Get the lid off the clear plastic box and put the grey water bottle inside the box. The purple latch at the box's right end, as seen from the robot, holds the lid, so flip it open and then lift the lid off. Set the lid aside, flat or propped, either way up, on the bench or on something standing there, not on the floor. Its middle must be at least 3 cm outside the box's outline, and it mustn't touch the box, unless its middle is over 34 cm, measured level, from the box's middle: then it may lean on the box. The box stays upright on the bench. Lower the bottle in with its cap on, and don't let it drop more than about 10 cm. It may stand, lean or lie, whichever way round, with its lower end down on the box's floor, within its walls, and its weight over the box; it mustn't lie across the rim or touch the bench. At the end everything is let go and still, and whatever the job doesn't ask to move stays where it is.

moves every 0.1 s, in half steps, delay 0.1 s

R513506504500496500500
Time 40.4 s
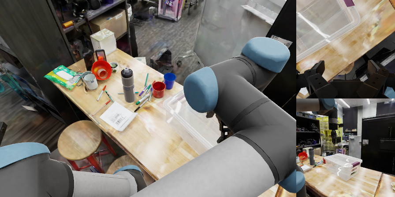C551 R554620315499600501515501401085

R546524514500488500500
R594550524500476500500
R633578531500464500500
R657602530498456500500
R663620525498452498500
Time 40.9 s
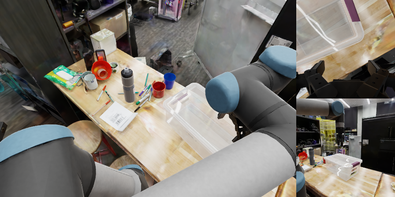C551 R568627319499600501527501404085

R655630516498452500500
R634626509500456500500
R603608501498466502500
R562572498498478500500
R526536497498490500500
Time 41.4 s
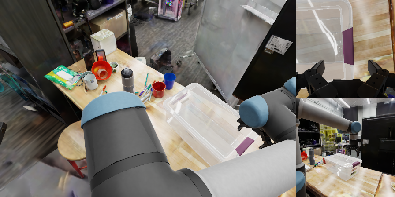C551 R602653323500600501559500419085

R506512499
R498506498
R498506498
R498504498
R498504498
R498504498
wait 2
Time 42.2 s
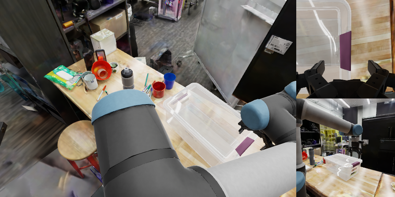C551 R605658323500600500562500422085

hold
R502510500
R506522499
R508530499
R508532499
R508532499
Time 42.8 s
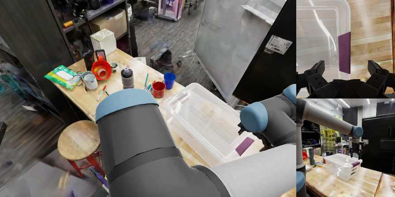C551 R606661323500600500562500422085

R508532499
R508532499
R508530499
R508530497
R507528495
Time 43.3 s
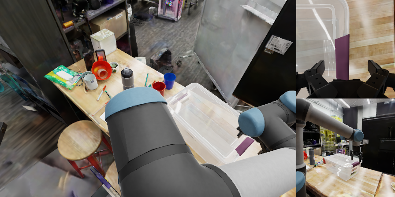C551 R608668322500600500562500422085

R507526491
R509520489
R510512487
R512506486
R512502484
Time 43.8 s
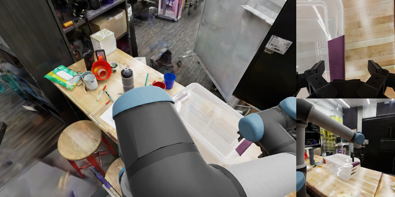C551 R610672320500600500562500422085

R514498484
R516496482
R518496482
R520498479
R519500477
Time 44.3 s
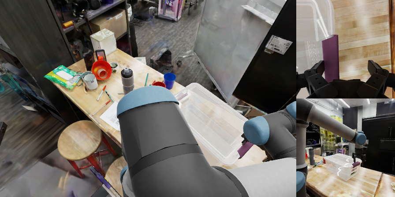C551 R613672316500600500562500422085

R521500475
R521500475
R520506479
R518510482
R514518486
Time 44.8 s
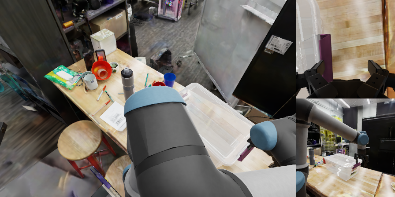C551 R617673311500600500562500422085

R511520489
R507526493
R505526493
R503518496
R502514498
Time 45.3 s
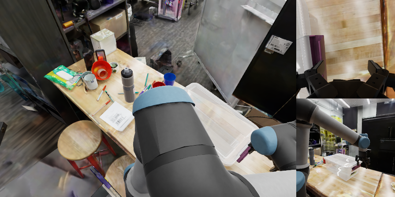C551 R619678309500600500562500422085

R502514498
R502500498
R502482498
R502468500
R502466500
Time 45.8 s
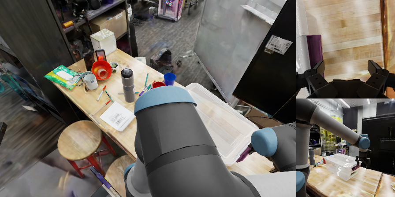C551 R619678308500600500562500422085

R502464500
R502464500
R502476500
R502486500
R502494500
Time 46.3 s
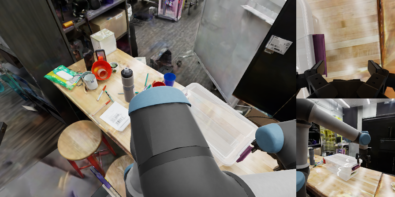C551 R619672308500600500562500422085

R502494502
R502494502
R502494502
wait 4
R493496507500500500493
R488492516500500500493
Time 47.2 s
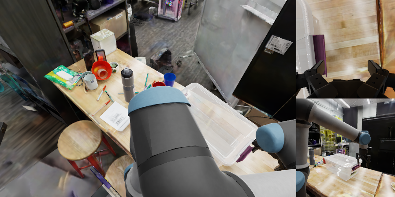C551 R619671308500600500562500422084

R483490522500500500486
R481492523500500502492
R481492523500500500486
R481492523500500500493
R481492525500500500488
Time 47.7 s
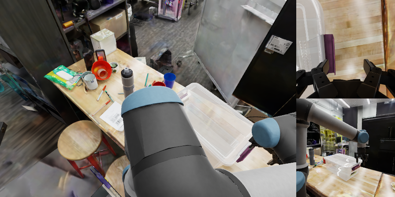C551 R616669313500600500562500422066

R481494523500500500494
R481496525500500500491
R481496525
R479500525500500500494
R481500523
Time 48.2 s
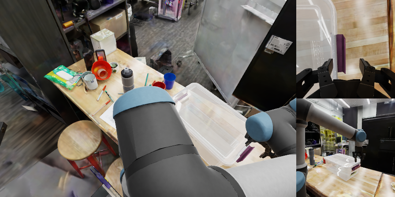C551 R612668318500600500562500422053

R479500525500500500495
R481500525
R481506523
R484510518
R489516511
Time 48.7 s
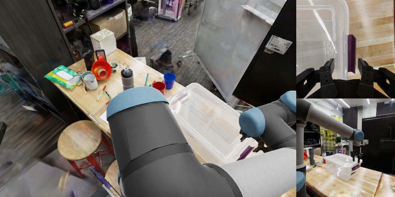C551 R608668323500600500562500422048

R493520507
R496520502
R496520502
R498514500
R498512500
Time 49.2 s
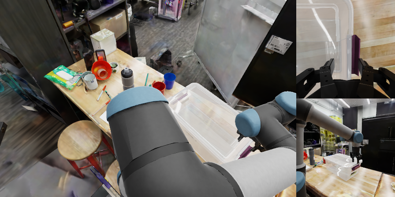C551 R607670324501600500562500422048

R498508500
R498508500
R498504500500500502460
R498502500500500502460
R498502500500500500460
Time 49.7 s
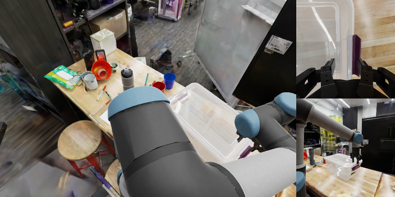C551 R606671324500600500562500422038

R500502500500500500469
R500500500500500500468
R500500500500500500468
R500502500500500500468
hold
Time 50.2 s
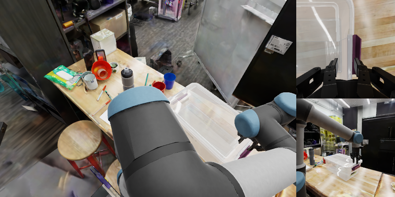C551 R607671325500600500562500422032

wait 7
R500494498
R500490498
R498480498
R500474500
R502466500
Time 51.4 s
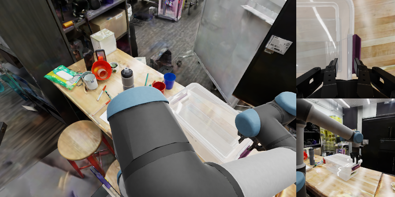C551 R606670324500600500562500422032

R502464502
R502462502
R502460500
R502462500
R502462500
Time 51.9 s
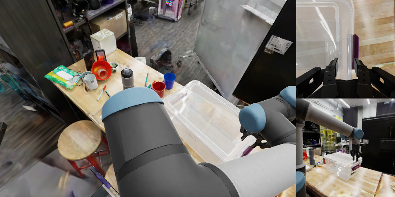C551 R606664324499600500562500422032

R502474500
R502484500
R502492500
R502492500
R502492500
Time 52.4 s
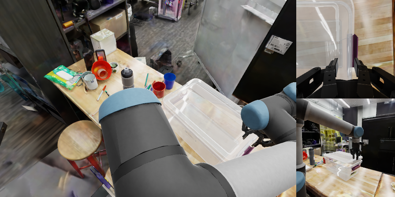C551 R606660324500600500562500422032

R500494500
hold
R502498500
R506498497500496500490
R513498492500490500490
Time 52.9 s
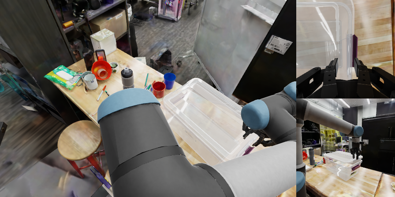C551 R607659324500600500563500422032

R519500488500484502490
R526502483500478502490
R532502480500474502490
R537500475500468500490
R541500473500466500490
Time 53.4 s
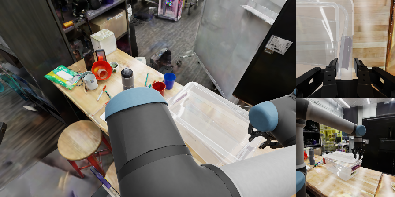C551 R611659321500600500572500431032

R544500468500462500490
R548502464500460500490
R549502459500456502490
R549502457498454502490
R551502455498454502490
